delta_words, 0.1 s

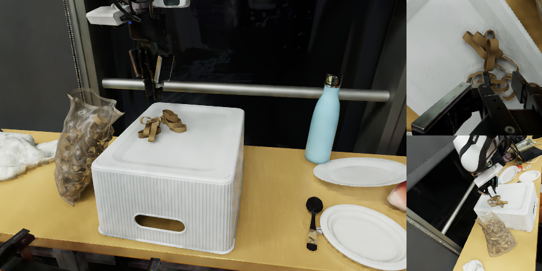R -109 194 603, 2 100 -3, -64 4 77, 32. Camera 443, 0 45 89, 100 -1 0

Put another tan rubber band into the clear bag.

R right 4 down 3 near 7 tipaway 2 cw 5 tipleft 2 close 1
